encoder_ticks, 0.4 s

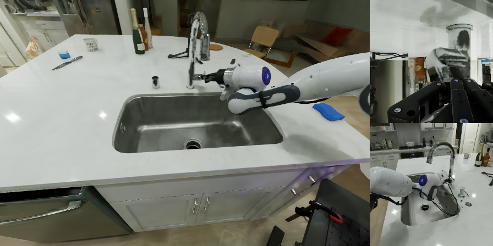R joints -30 61 21 -70 -27 196 2, 911 -210 895, 93 -6 -37, 7 100 1, 0. Camera 445 428 1277, 49 -53 -69, -71 -70 3
1703,2746,2283,1247,1741,4283,2070,0

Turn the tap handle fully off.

1680,2830,2359,1377,1700,4265,2038,0
